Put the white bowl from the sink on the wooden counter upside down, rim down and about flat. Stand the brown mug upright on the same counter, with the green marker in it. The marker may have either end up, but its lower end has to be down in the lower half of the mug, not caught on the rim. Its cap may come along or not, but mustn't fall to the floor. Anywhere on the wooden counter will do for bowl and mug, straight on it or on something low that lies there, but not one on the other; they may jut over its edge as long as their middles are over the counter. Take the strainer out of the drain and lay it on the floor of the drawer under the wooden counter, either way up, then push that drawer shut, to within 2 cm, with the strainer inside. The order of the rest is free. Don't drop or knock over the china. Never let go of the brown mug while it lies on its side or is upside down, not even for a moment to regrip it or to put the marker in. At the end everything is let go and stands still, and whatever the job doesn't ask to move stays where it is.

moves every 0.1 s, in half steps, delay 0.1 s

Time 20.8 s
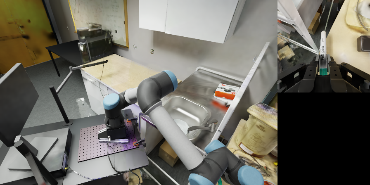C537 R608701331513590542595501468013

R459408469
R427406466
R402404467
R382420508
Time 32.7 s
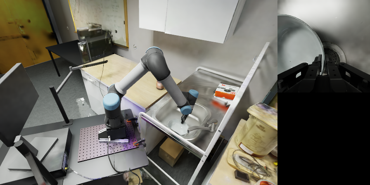C537 R595737451484597482564524573007

R501498502500500500493
R501480502
R503460503
R501422510500502497494
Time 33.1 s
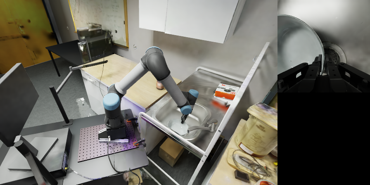C537 R595735451483597482564525573006

R497398518500502494494
R487370533499504487494
R477362544500506484494
R461358556500510482494
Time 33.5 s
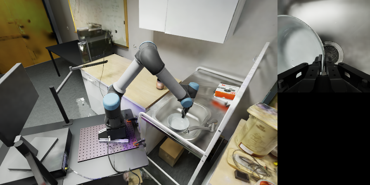C537 R593718454487597482567522571006

R452364561501510480494
R436372567503512476494
R429378568504512475494
R416388568506514473494
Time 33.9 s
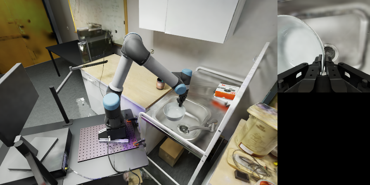C537 R584694464498599483574513566006

R412394569506514473494
R402404570509514471494
R396410570509514471494
R386424571510514469494
